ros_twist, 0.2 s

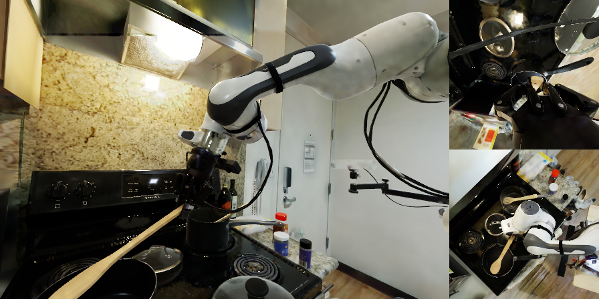R 652 137 215, 20 31 -93, -95 28 -11, 25. Camera 351 498 373, 46 -89 1, -89 -45 5

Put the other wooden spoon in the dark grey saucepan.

twist: {linear: {x: 0.000, y: 0.002, z: -0.001}, angular: {x: 0.00, y: 0.01, z: 0.00}}
gripper: {position: 0.000}
